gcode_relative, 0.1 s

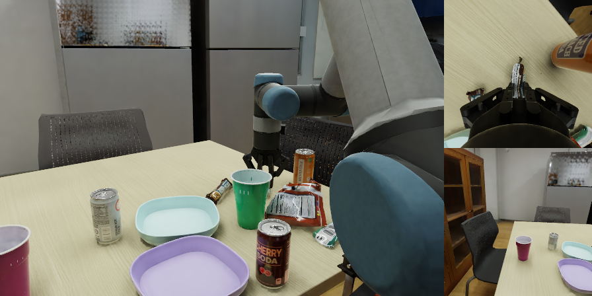R 595 -272 26, 0 -1 -100, -83 -56 0, 17. Camera 17 401 389, 72 -63 -28, -66 -75 0

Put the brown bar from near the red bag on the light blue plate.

G91 G1 X0.9 Y9.5 Z13.1 A0.0 B0.0 C-2.3 S0.0
